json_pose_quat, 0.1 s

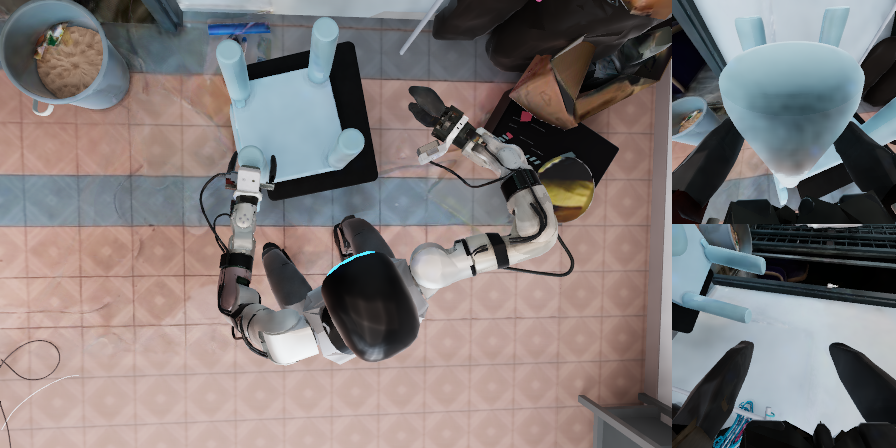R 293 -260 936, 86 47 -19, 13 16 98, 82. L 342 81 697, 77 -46 -43, -53 -85 -5, 79. Camera 214 33 1801, -8 -6 -99, -41 -91 9
{"right": {"position": [0.293, -0.260, 0.936], "rotation": [0.342, 0.368, 0.680, 0.534], "gripper": 0.082}, "left": {"position": [0.342, 0.081, 0.697], "rotation": [0.129, 0.810, -0.246, 0.516], "gripper": 0.079}}

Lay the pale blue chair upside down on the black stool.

{"right": {"rotation": [0.343, 0.368, 0.679, 0.534], "gripper": 0.083}, "left": {"position": [0.322, 0.086, 0.669], "rotation": [0.126, 0.838, -0.249, 0.469], "gripper": 0.039}}
